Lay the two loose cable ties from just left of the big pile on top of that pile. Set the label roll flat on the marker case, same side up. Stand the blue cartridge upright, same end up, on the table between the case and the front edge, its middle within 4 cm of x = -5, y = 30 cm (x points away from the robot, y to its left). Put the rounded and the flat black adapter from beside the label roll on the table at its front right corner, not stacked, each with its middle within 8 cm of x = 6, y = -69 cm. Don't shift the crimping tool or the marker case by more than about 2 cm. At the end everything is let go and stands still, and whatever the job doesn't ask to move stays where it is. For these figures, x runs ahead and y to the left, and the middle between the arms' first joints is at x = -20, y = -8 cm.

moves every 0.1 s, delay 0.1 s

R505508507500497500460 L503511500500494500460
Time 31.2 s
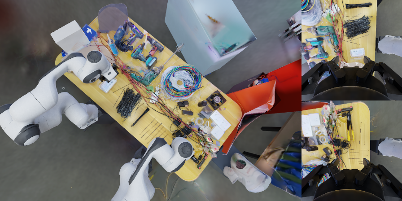C582 R545775220502600502427503432085e459692137 L437776332500600502426501432085e351693249

R510515514500495500460 L505522500500487500460
R513521519500494501463 L508531501500485500460
R513520518500494501473 L508529501500485500460
R512517517500494500483 L508526501500486500460
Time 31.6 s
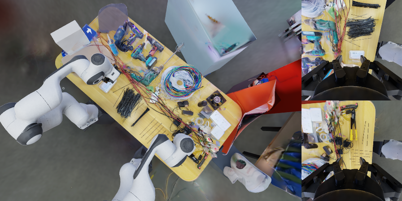C582 R548781224502600502431503428062e464690141 L439783332500600502438501422063e354692250

R511517517500494500493 L508526501500486500460
R512518518499494500500 L508528501500485500468
R514518518499494500500 L508528501500485500478
R514519518500494500500 L508527501500485500487
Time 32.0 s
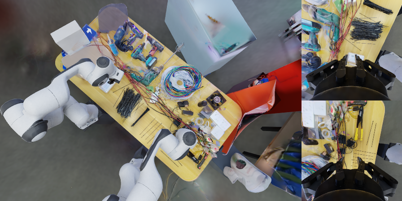C582 R554789232501600502438502421045e474686150 L442796332499600501460501409021e362689254

R513519517500494501500 L508527501499486500500
R512518517500494501500 L507527501499486500500
R512518519500494500500 L507527501500485499500
R512518519500494500500 L508527501501485499500
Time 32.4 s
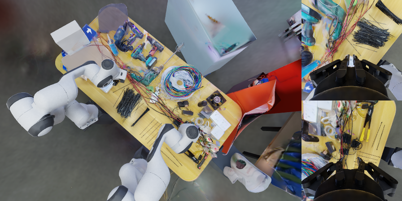C582 R559797239501600502446502416045e483685160 L445808332499600500481500402013e370686261

R512519517499494500500 L508528500500485500500
R513518518500494500500 L508528501499485500500
R513519518500493500500 L508527501500486500500
R512519517500493501500 L508527501500486500500
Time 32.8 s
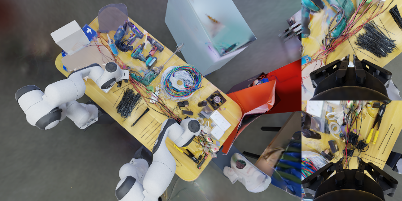C582 R564805246501600501454502411045e492686170 L448819332499600500504500400013e379685269

R512519518500494501500 L508527500500485500500
R513518519500494500500 L508528502500485500500
R512519518500494500500 L507527503500486500500
R512519518499494500500 L508526502500486500500
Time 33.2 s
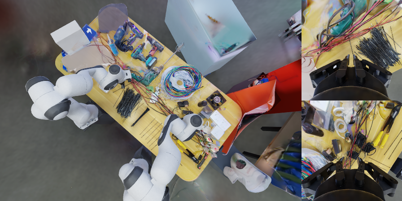C582 R569813253501600501463501407045e500688179 L450831332499600499527499404013e388686279

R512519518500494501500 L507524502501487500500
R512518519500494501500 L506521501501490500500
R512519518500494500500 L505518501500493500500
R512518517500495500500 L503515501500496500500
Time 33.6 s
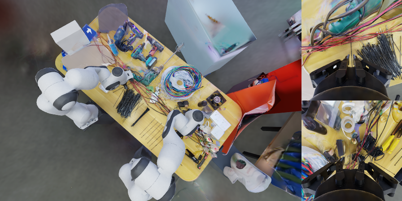C582 R574821260500600501471501404045e507693188 L453840332500600499543500410013e395688290

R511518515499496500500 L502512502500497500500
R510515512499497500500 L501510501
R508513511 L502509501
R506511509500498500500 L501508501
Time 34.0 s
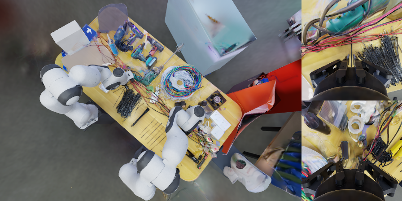C582 R578828266500600500476500403045e513698194 L453845333500600499546499411013e399690295

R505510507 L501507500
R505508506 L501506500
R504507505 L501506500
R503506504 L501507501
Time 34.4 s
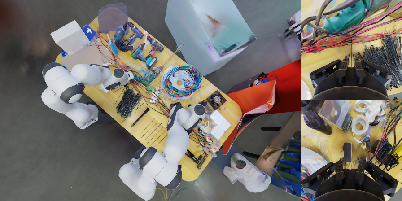C582 R580831268500600500477500403045e515700197 L453847333500600499546499411013e400691298

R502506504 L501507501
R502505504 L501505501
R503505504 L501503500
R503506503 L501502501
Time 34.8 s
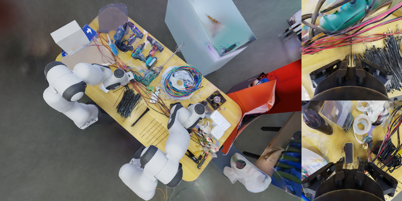C582 R581833270500600500478500403045e517702199 L453850333500600499546499411013e402693300

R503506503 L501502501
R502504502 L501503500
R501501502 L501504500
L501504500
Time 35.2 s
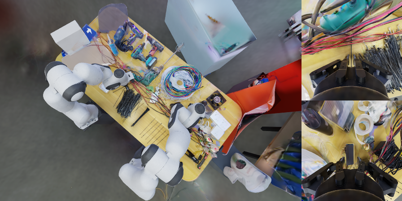C582 R582835271500600500478500403045e518703200 L453850333500600499546500411013e402693300

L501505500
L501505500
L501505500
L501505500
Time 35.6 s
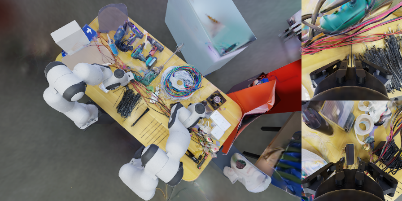C582 R582835271500600500478500403045e518704200 L453850333499600500546500411013e402693300

L501505500
L501505500
L501505500
L501505500
L501505500
L501505500
L501505500
L501505500
L501505500
L501505500
R500509501 L501503500
R500519503 L501501500
R501524503
R501521502
R501508500 L501501500500500500487
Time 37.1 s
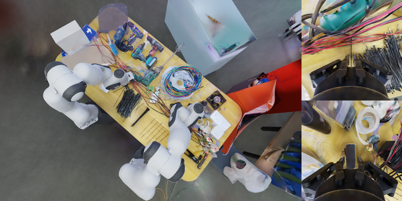C582 R582843272500600500478500403045e520707203 L453850333500600500546500411013e402693300

L501501500500500500487
R501497500501500500460 L500501501500500500490
R500498500500500500460 L499501502
R499499499500500500460 L490496495
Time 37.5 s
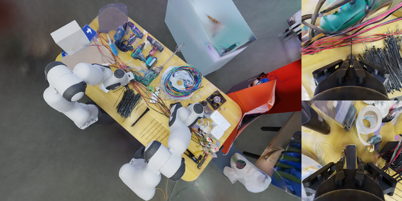C582 R582844272500600500478500403042e521708204 L454850333500600500546500411003e402693300

R499500500500500500468 L481492490
R499501500500500500470 L482479491
R500501500500500500470 L494468496
R500490500500500500470 L501477499
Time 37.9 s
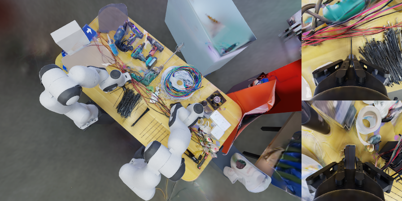C582 R582844272500600500478500403030e521707203 L448845331500600500546500411003e397690294

R500480500 L500493497
R500472500 L498504499
R499475499
R499483499 L500498501
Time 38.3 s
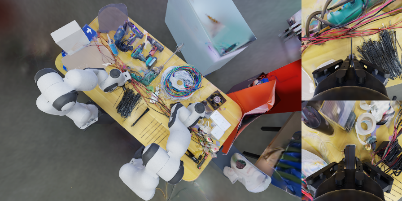C582 R582836272500600500478500403030e518704201 L448841330500600499546499411003e394688289

R500487500 L500498500
R501490500
R501491500
R500493500
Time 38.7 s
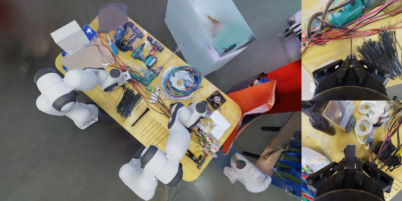C582 R582831272500600500478500403030e516702199 L448841330500600499546500411003e394688288

R501491500
R501490500
R501491500
R501492500
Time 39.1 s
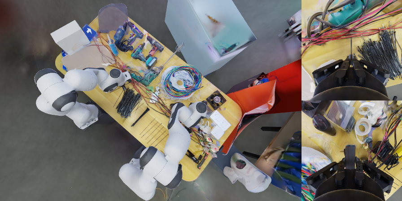C582 R582828272500600500478500403030e516701198 L448841330500600500546500411003e394688288

R501495500
R501497500
hold
hold
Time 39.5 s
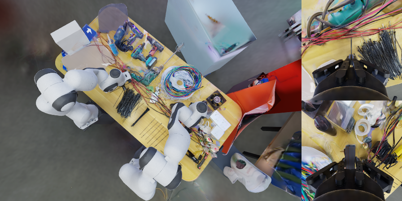C582 R582827272500600500478500403030e515700197 L448841330500600500546500411003e394688288

hold
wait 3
R500493490500501500490 L506500490500493500498
R501486480500503500490 L512500480500487500498
R500483472500504500490 L516500472500486499498
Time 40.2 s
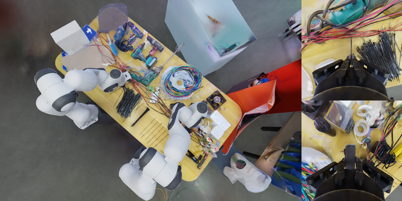C582 R582826271500600500477500403030e515700197 L449841329499600499550500414003e394688288

R499487472501504500490 L515499475500486499498
R499496474501504500490 L513500477500486500498
R500499473501504500490 L515500476500486500498
R500500472500504500490 L516500475500486500498
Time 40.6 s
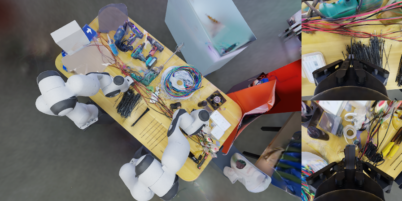C582 R582820258500600500470500405030e510694188 L456841317500600500570500428003e395687284

R500499472500504500490 L516500477500485500498
R500500472501504500490 L515502477500486500498
R501500472501504500490 L515505477499487500498
R500500472501504500490 L512513482499490500498
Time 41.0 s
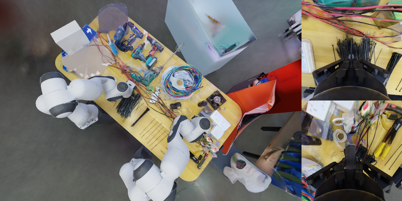C582 R583820245500600500464500407030e508691183 L461841307500600500584500445003e398688283

R500499473501504500490 L509518489500493500498
R500500472501504500490 L504513497500497500498
R500501472501505500490 L503504501
R500501472500504500490 L502498502500500499514
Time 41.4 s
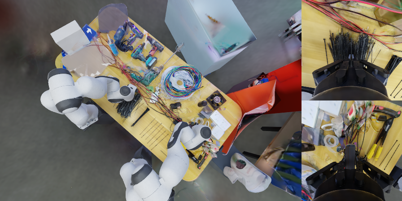C582 R583820233500600500457500409030e505689178 L464846302500600499588500452003e403690288

R500501473500504500490 L500499501500500500511
R500501472500504499490 L500501500500500500509
R501502471501504499490
R500502472501504500490 L501491500
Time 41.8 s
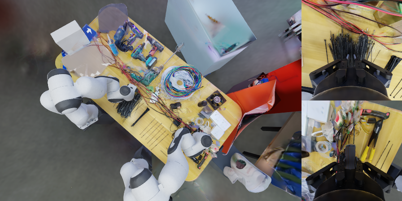C582 R583821221500600500451500413030e503688173 L464846303500600500588500452014e402689287

R501502472500504500490 L500481500
R501502473500504500490 L499476500
R500503472500504499490 L498480499
R500503472501504499490 L499492499
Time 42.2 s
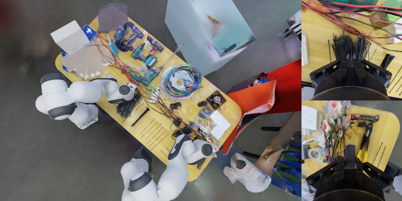C582 R584822209499600500445499416029e501687169 L465838303500600500588500453013e397687280

R501503472501504500490
R501504472500504500490
R501504473500504500490
R500504473500504499490
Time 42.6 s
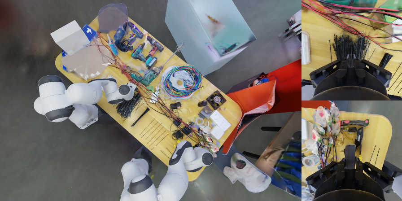C582 R584823198499600500440500420029e500686166 L464837303500600500588500453013e395687278

R501504472501504499490
R501504471500504499490
R501504472500504500490
R501504473500504500490
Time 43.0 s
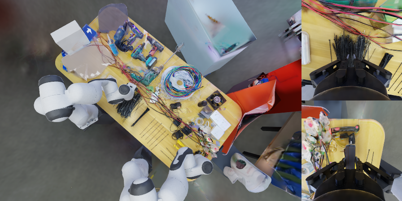C582 R584825186500600500435500424029e499686163 L464837303500600500588500453013e395687278

R501504473501504500490
R500504472501504500490
R501504473500504500490
R501509476500504499490
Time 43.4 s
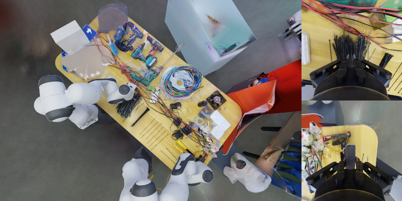C582 R584827174499600500430500429029e499686161 L464837303500600500588500452013e395687278

R501516478
R500523485
R502521493
R502517498
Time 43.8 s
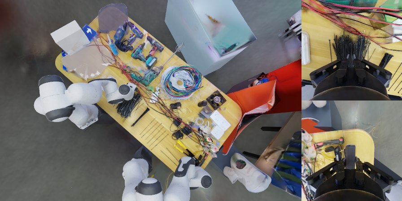C582 R584834165500600500427500431029e504687162 L464837303500600500588500452013e395687278

R501509500
R501507500
R501508501
R501510500
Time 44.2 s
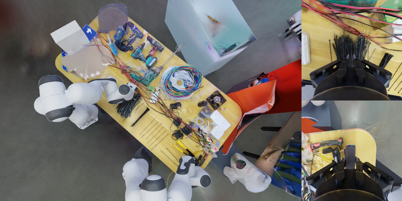C582 R584838164500600500428500431029e509689164 L464837303500600500588500452013e395687278

R501510500
R501507500
R501507500
R501508500
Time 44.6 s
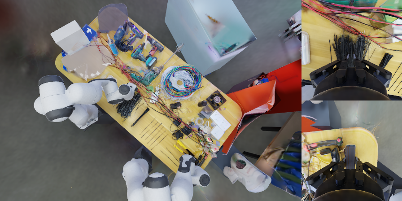C582 R584841164500600500428500431029e512690166 L464837303500600500588500453013e395687278

R501506500
R501502500
hold
hold
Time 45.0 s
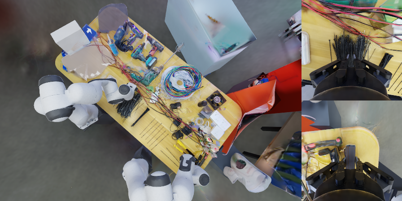C582 R585843164500600500428500431029e514691167 L464837303500600500588500452013e395687278

hold
hold
R500500500500501500516
R500500501500501500516
R500500501500500500516
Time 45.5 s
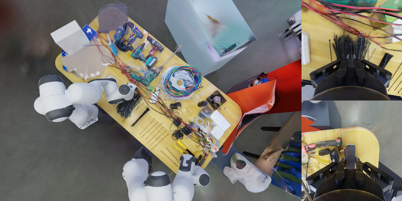C582 R585843164500600500427500431033e514691167 L464837303500600500588500452013e395687278

R500500500500500500509
R500485500
R500470500
R498473500
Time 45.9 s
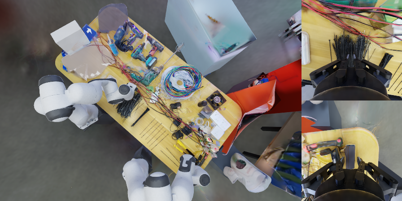C582 R585839165500600500427500431045e512690166 L464837303500600500588500453013e395687278

R498478505 L491502505
R501479510 L481503510
R503480510 L483502509
R503485513500498501500 L484501508500501499500
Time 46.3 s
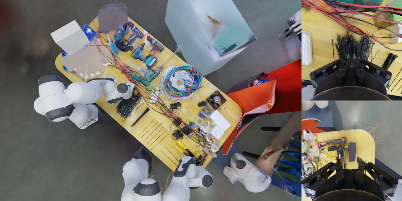C582 R586828167500600500427501431045e502687161 L460838305500600499588500453013e394687278

R504495518 L482502509
R507497529499498500487 L474504514
R508499530500498500487 L473503514501501500500
R507504527500498500490 L478502511
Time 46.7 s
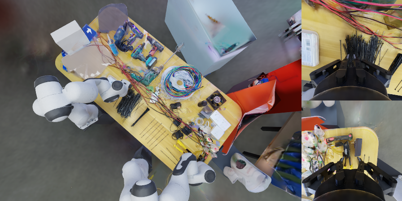C582 R587825176500600500430500429037e500686162 L452840310500600499588499452013e392686278

R508503527500498500500 L479502511
R508502529500497500500 L483504509
R507502528 L486506507500501500500
R507503527499498501500 L492508504
